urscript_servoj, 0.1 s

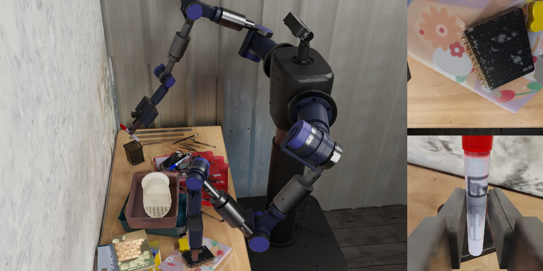R joints 24 84 84 90 -25 -20 22, 661 -254 179, 64 15 -75, 25 -97 1, 15. L joints 58 83 -92 -109 -12 140 -19, 418 464 142, 2 -2 -100, 0 -100 2, 90. Camera 492 1497 1333, -9 -82 -56, -99 10 0
servoj([0.4120, 1.4648, 1.4604, 1.5695, -0.4356, -0.3436, 0.3761]) # right
rq_move(212) # right
servoj([1.0093, 1.4484, -1.6127, -1.9010, -0.2120, 2.4351, -0.3363]) # left
rq_move(1) # left

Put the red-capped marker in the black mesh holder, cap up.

servoj([0.3661, 1.4241, 1.4554, 1.5261, -0.5661, -0.4809, 0.4460]) # right
rq_move(232) # right
servoj([1.0166, 1.4483, -1.6140, -1.9044, -0.2115, 2.4326, -0.3350]) # left
